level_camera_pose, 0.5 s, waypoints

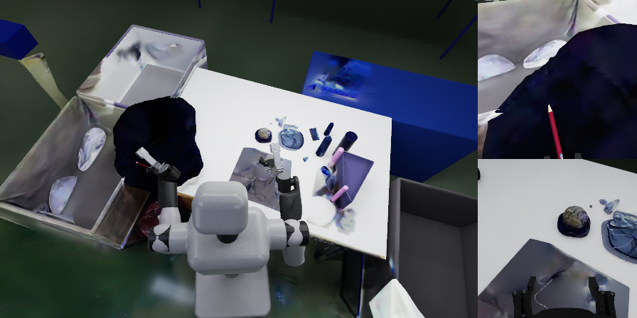R 178 1195 657, -16 59 79, 98 2 18, 70. L -471 1270 631, -61 67 43, 56 -2 83, 34. Camera 1363, 1 88 48, 100 -2 0
R544799414484559579598502518070 L382817408439567543556498583034

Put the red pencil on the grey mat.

L381819409440567543556497583000
